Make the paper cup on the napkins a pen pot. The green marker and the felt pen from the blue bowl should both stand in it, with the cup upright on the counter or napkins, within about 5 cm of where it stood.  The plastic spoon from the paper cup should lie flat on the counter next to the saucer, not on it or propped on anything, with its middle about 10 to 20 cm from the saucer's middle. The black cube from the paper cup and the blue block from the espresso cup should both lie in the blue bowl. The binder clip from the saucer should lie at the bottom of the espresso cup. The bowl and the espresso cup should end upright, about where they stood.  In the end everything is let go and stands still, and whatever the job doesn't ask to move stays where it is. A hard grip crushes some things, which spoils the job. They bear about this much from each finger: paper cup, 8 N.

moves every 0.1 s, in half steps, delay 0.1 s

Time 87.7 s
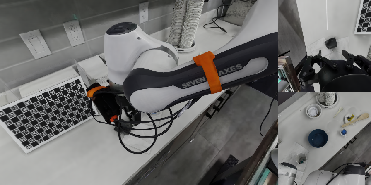C548 R486621326497600498440500580087e599518301

R468522495506510494500
R471518495504508495500
R472514497504506495500
R476510499
R478508500
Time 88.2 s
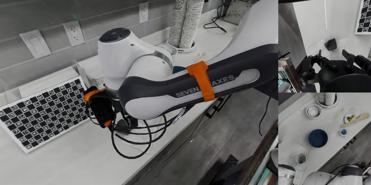C548 R484623326499600500443500582087e597520300

R478508500
R480508499
R478508500
R478502500
R483496499
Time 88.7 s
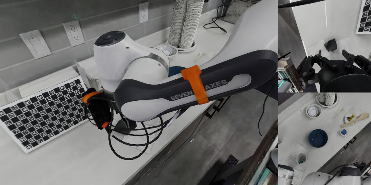C548 R483625326501600500444500583087e595522300

R490492499
R497490499
R503492501
R504496499
R506498498
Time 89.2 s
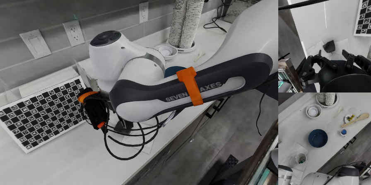C548 R481624326500600501444499583087e594524300

R506500498
R506500498
R506500498
R506500498
R506500498
R506500498
R505498497
R503498498
R503496498
R503496498
hold
